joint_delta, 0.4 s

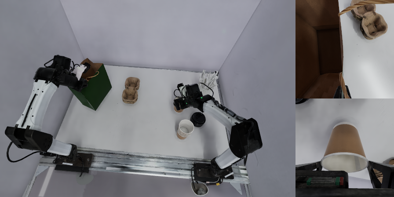R joints 27 94 66 -28 -1 -1, 376 -205 144, 50 27 -83, -47 88 0, 88. L joints -3 82 94 -71 13 20, 334 346 304, 48 -24 -85, -44 -90 0, 2. Camera -163 -13 986, 54 2 -84, 8 -100 3

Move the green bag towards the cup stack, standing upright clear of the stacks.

R491523478549500502499 L500500500500500500498
